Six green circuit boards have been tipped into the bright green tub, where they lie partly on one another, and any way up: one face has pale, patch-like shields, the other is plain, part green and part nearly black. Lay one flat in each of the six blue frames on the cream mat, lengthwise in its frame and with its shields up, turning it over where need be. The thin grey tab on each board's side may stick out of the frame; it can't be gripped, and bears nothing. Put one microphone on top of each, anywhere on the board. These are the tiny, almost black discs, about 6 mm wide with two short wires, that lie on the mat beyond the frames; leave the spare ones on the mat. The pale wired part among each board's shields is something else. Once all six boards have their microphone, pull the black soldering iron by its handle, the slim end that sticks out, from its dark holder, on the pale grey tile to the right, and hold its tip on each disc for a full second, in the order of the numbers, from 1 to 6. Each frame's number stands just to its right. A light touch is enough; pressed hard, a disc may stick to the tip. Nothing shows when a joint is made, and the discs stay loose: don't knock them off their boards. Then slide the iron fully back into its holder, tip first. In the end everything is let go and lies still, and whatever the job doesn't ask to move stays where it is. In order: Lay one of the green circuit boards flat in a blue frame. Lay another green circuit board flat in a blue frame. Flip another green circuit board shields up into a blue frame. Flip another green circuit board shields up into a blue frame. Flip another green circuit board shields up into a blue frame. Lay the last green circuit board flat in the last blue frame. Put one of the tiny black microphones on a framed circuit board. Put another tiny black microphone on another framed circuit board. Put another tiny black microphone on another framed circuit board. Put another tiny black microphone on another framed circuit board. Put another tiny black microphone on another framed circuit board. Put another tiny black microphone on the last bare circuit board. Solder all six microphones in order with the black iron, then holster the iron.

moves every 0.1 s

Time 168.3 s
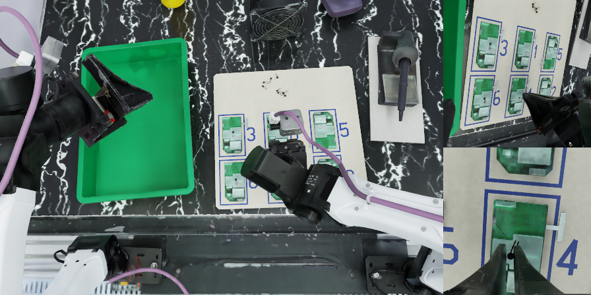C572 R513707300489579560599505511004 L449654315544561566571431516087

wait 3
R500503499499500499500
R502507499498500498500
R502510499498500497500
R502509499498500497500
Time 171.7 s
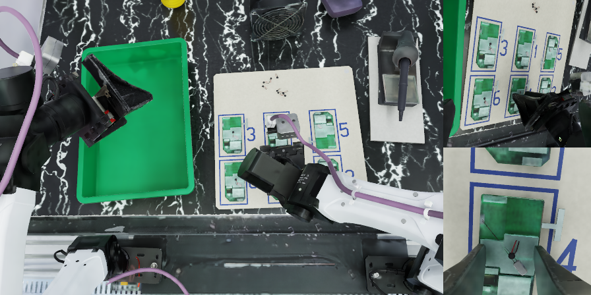C572 R515712298494582556599500512033 L449654315544561566571431516087

R494473504505500508500
R493455511506500509500
R492440517506501509500
R492450530504501506500
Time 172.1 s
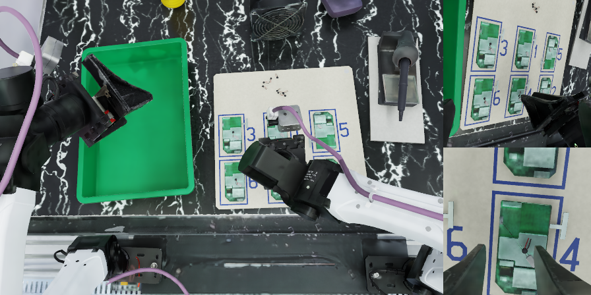C572 R511701302488579561599507510033 L449654315544561566571431516087

R496468539
R502489540499500498500
R502503538497498496500
R497506537496496496500
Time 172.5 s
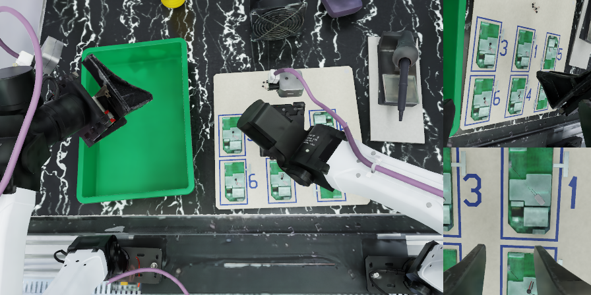C572 R511695316491577563600507505033 L449654315544561566571431516087

R494503538497495498500
R493500541498496499500
R493499542498496500500
R492500541498496500500
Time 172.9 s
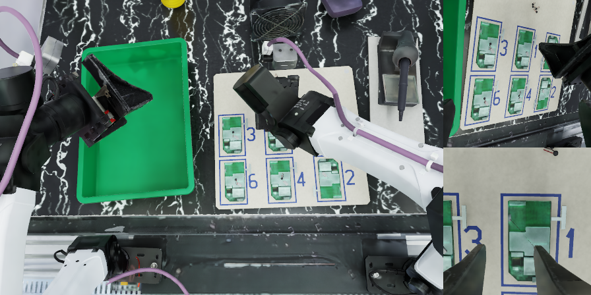C572 R510696330494578562600505504033 L449654315544561566571431516087

R493500541498496500500
R493501541497496499500
R493501540497496499500
R493505540497496499500
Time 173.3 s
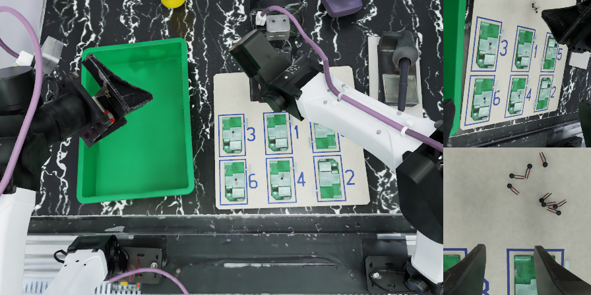C572 R508696345496578562600504503033 L449654315544561566571431516087

R495510538497496499500
R496513534497496499500
R497511522497496500500
R497514512497496500500
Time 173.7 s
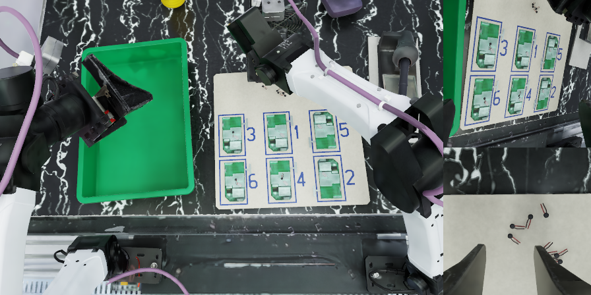C572 R508699355498579561600501502033 L449654315544561566571431516087

R496515504498496501500
R494517503499496502500
R494517504499496502500
R494516505500496503500
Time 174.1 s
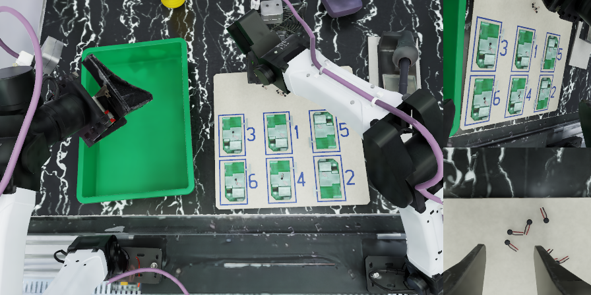C572 R508703356498580560600500502033 L449654315544561566571431516087

R495515504500496503500
R496514504500497503500
R497515503500497502500
R498518502499497502500
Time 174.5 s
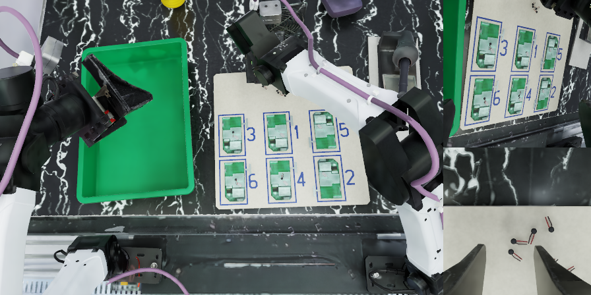C572 R507705357498580560600501503033 L449654315544561566571431516087

R498518501499497501500
R499515499499497501500
R499512498499497501500
R499510498499497502500
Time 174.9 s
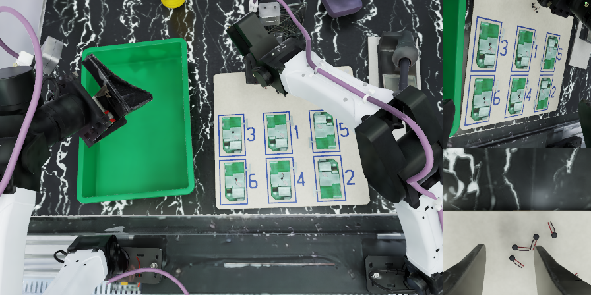C572 R507707358497580561600501503033 L449654315544561566571431516087

R499510498499497501500
R500510497499497501500
R500509497499497501500
R499505499
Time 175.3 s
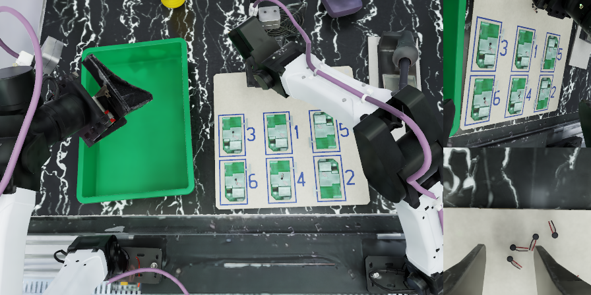C572 R507710357496580559600501505033 L449654315544561566571431516087

hold
R498497502
R499497501
hold
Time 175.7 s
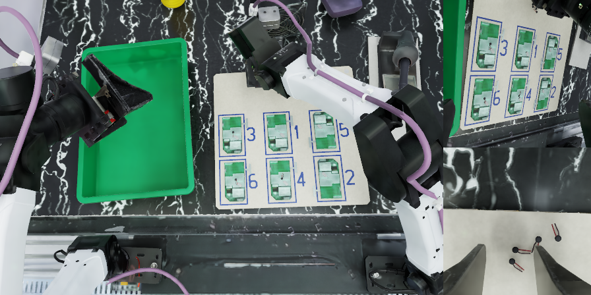C572 R506710357495580560600502506033 L449654315544561566571431516087

hold
hold
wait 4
R501502499499501500482
R501505499498501499482
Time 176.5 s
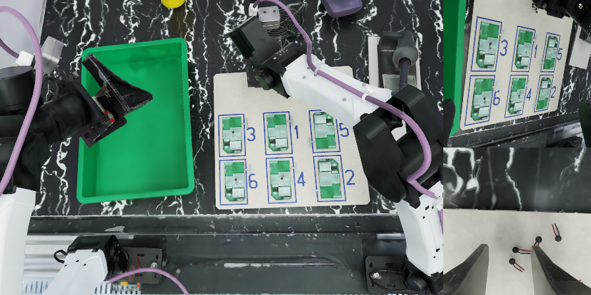C572 R506710357495580560600502506023 L449654315544561566571431516087

R501508498498501499486
R502511498497501498500
R502514497497501498500
R502516497497501498500
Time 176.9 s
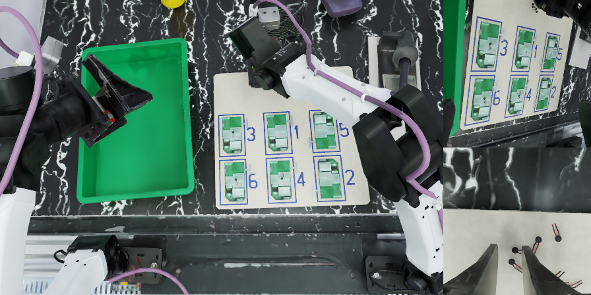C572 R506711357495580559600502506016 L449654315544561566571431516087

R502514497497501498500
R502511498497501498500
R502510498
R502509498
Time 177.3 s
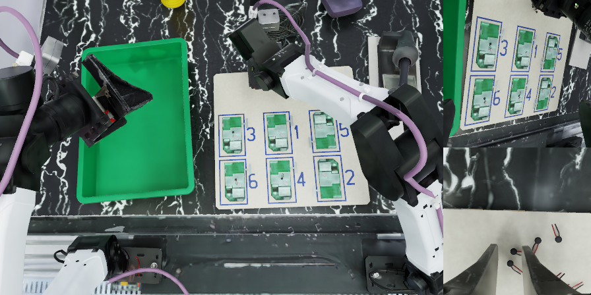C572 R507712357495581559600501506016 L449654315544561566571431516087

R501508498
R501506499
R500502500
hold
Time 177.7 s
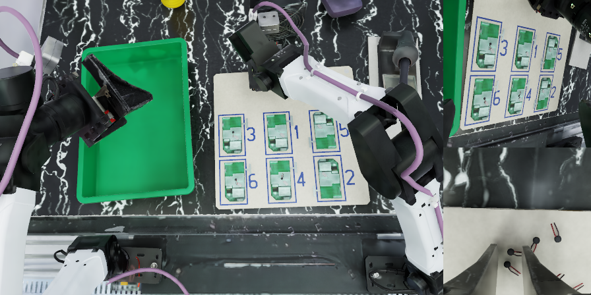C572 R507714356497582557600500506016 L449654315544561566571431516087

hold
R500500501500500500490
R500500501501500500490
R500500501501500500494
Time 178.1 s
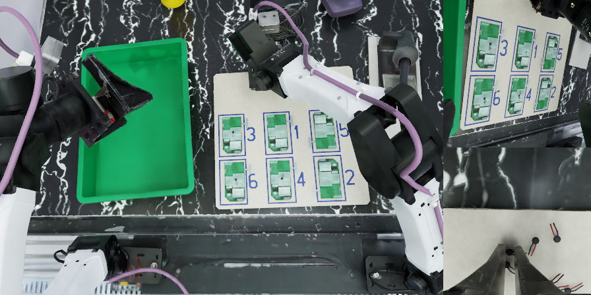C572 R507714356497582557600500505005 L449654315544561566571431516087

hold
hold
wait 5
R498485502503500502500
R497471504506500504500
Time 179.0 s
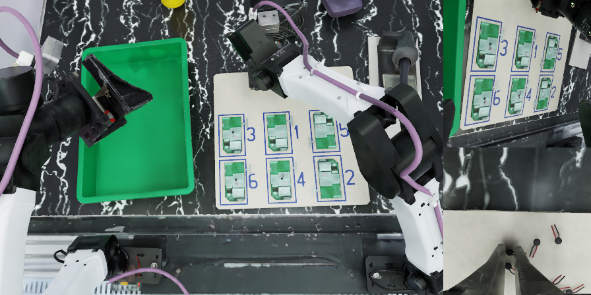C572 R507714357497582557600500505005 L449654315544561566571431516087

R498453496505500504500
R499436488505500504500
R503438473505500504500
R508450461503501503500
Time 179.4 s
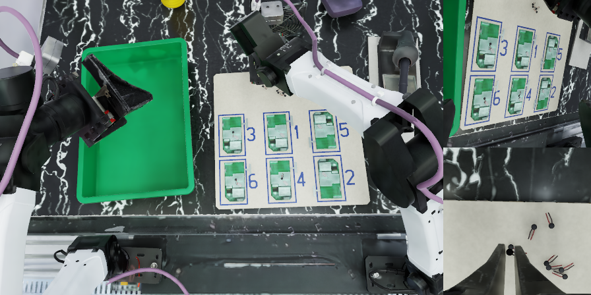C572 R508702355494579561600504505005 L449654315544561566571431516087

R510470449
R506486460
R507493461
R508492462
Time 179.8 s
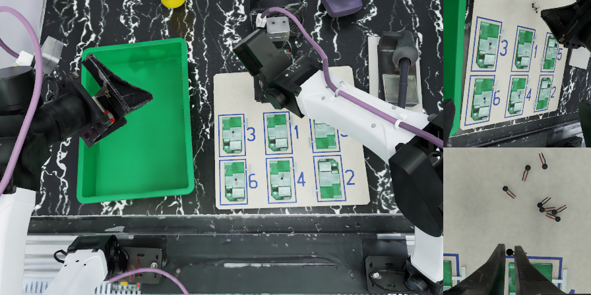C572 R510701342495581559600503505005 L449654315544561566571431516087

R511491458
R505484467503501502500
R501489480504501503500
R500497488504502503500
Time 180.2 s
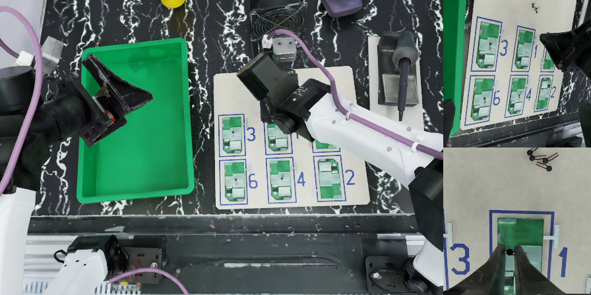C572 R512701332495581558600503505005 L449654315544561566571431516087

R503506489503502502500
R502506489503501502500
R499500493504501502500
R498496496504501503500
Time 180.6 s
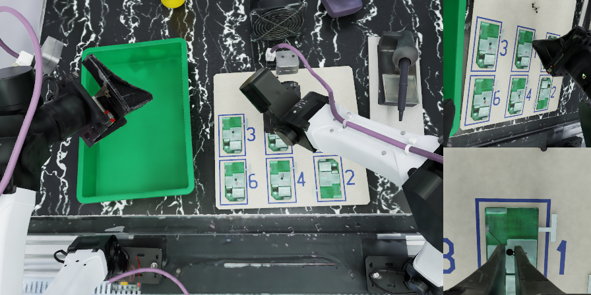C572 R514707329496582557600502504005 L449654315544561566571431516087

R497493497504501503500
R499495496504500502500
R500496494503500502500
R500496494503500502500
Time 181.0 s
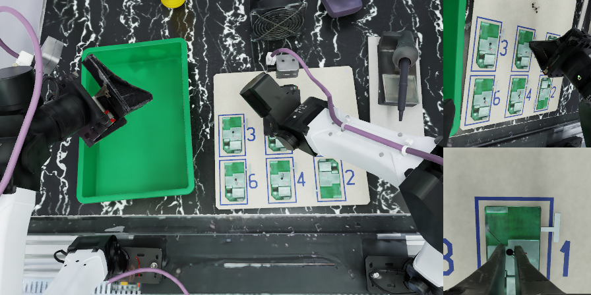C572 R514709328496581558600502504005 L449654315544561566571431516087

R499493496503500502500
R498490498504500502500
R498488499504500502500
R499488498503500501500
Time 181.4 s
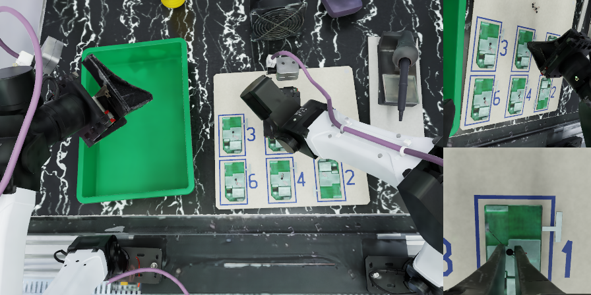C572 R513709328495581558600503504005 L449654315544561566571431516087

R500489498
R500488498
R500489498
R501493498
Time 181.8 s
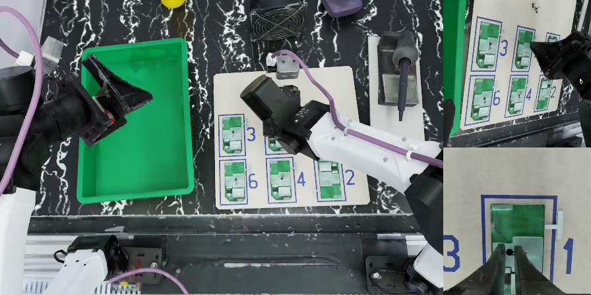C572 R513706328494579561600504504005 L449654315544561566571431516087

R502499498
R503503498
R502504498
R502504498
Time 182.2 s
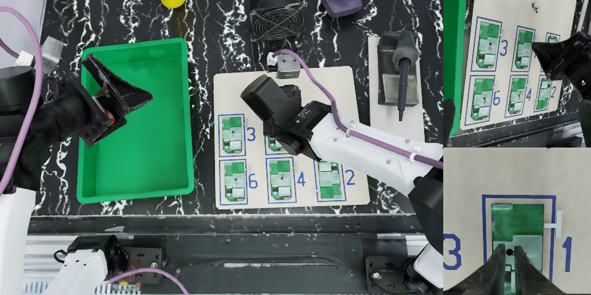C572 R513706328494579561600504504005 L449654315544561566571431516087

R501503498
R501503499
R501503499
R500502499
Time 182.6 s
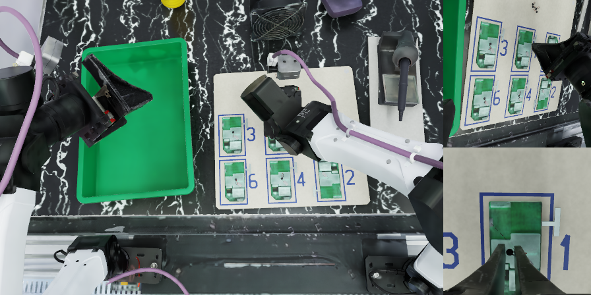C572 R513706327495579561600504504005 L449654315544561566571431516087

R500502500
R500502500
R500502500
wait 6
R500506499
R501510499498500499500
R502512498498500498506
R500512499498500499500
R500509500498500499500
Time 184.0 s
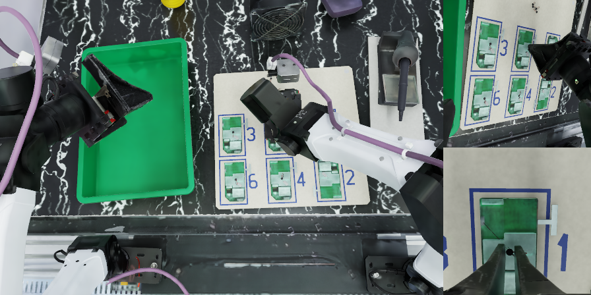C572 R514710326497581558600501504005 L449654315544561566571431516087

R500509500
R500509500499500499500
R499506501
R499503501
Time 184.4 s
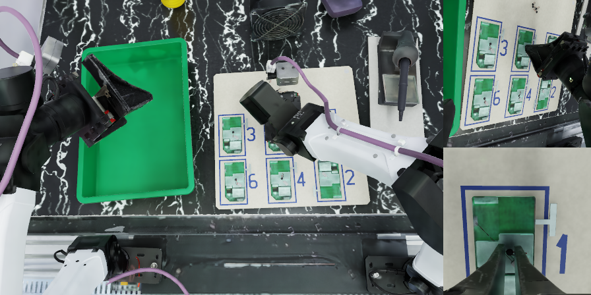C572 R515712326499582557600499504005 L449654315544561566571431516087

R498500502
R498498502
R498498502
R498498502
R498499502
R498499502
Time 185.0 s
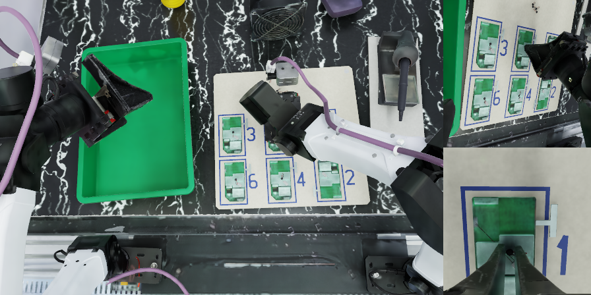C572 R515712326498582557600500504005 L449654315544561566571431516087

R499499502
hold
hold
hold
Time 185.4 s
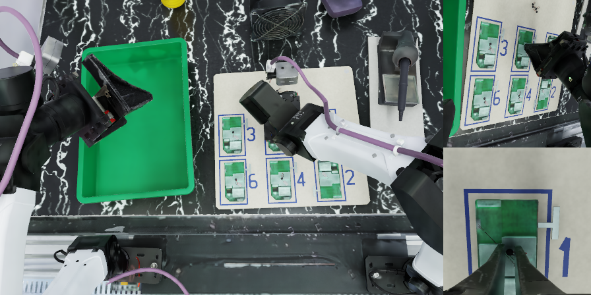C572 R514712326498582558600500504005 L449654315544561566571431516087

R500500500499500500529
R500500500499500500529
R500500500499500500523
hold
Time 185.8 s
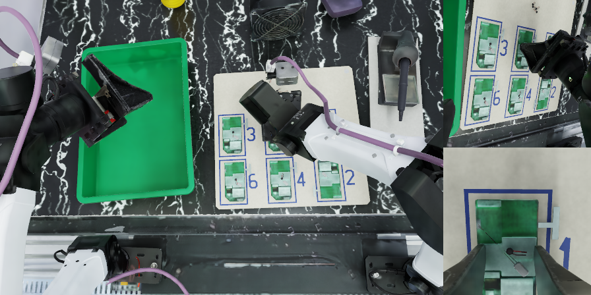C572 R514712326498582558600500504033 L449654315544561566571431516087

hold
hold
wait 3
R497485502503500503500
R494470504506500506500
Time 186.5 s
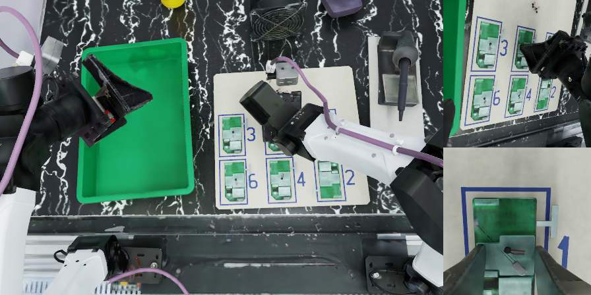C572 R515713326498582557600500504033 L449654315544561566571431516087

R492452514506500506500
R490436522506500506500
R487442536505500505500
R487458544504500504500
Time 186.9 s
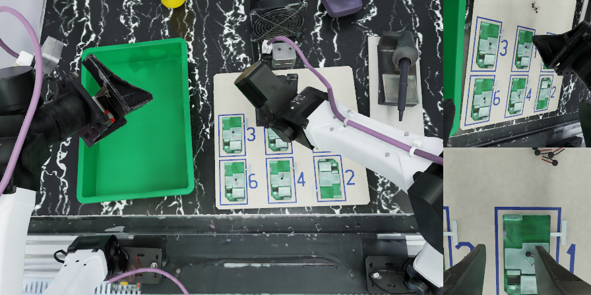C572 R510699333494579562600505503033 L449654315544561566571431516087

R493479545501499500500
R498499529498498497500
R497508526496497496500
R495506528497497497500
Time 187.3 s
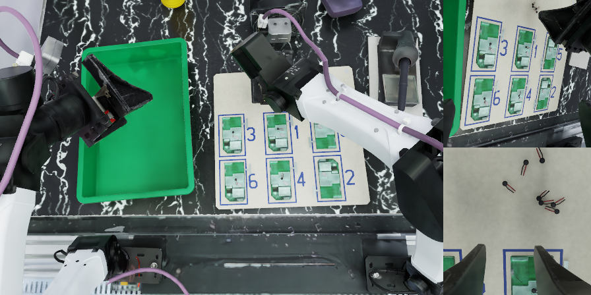C572 R509698343496580560600503502033 L449654315544561566571431516087

R491502538
R494500533
R498507520
R498510510
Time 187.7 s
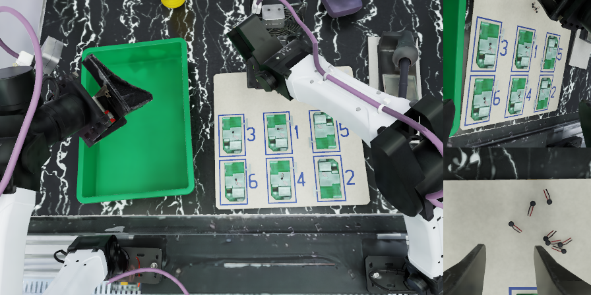C572 R507702352497581559600502502033 L449654315544561566571431516087

R496512508
R495511509
R495510510502498501500
R496508510502499502500
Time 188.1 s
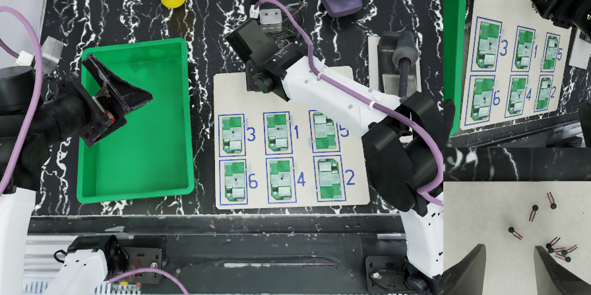C572 R507706352498581558600501503033 L449654315544561566571431516087

R497508509502499501500
R497506510503499502500
R497505510503499502500
R497504510503499502500
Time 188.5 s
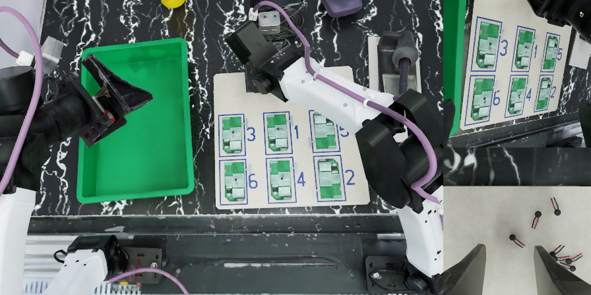C572 R506709353498582558600501503033 L449654315544561566571431516087

R498504508503499502500
R498502507502499502500
R499500506502499502500
R499500505
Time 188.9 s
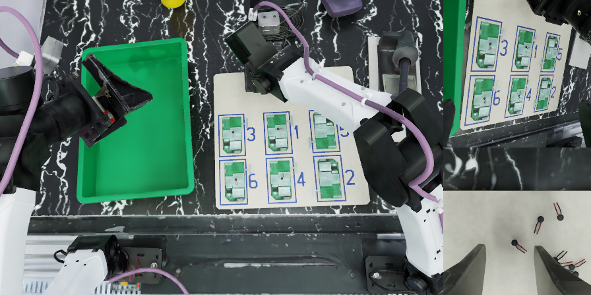C572 R506709354497581558600501503033 L449654315544561566571431516087

R500500505
R499500505
R500500504
R500501502
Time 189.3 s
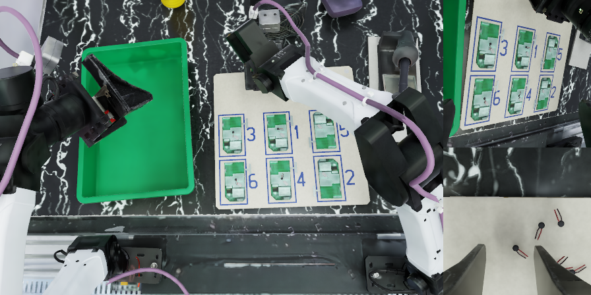C572 R506709355496580559600503503033 L449654315544561566571431516087

hold
R500502498
R501502498
R501501498
